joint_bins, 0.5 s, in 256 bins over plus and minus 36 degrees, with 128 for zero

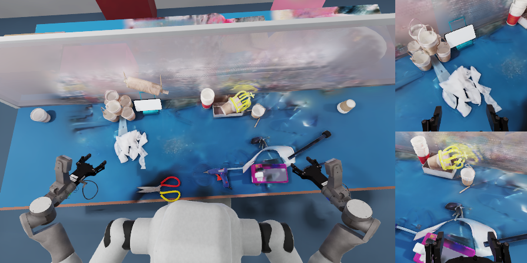R joints -55 30 79 -126 32 42 68, 253 -441 251, 73 32 -61, 37 -93 -4, 70. L joints 64 31 -80 -128 -40 39 -61, 259 446 254, 74 -30 -60, -38 -92 -1, 70. Camera 137 -17 1119, 28 2 -96, 1 -100 -2

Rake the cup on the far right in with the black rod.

134 126 120 130 129 127 112 255 128 128 128 128 128 128 128 255
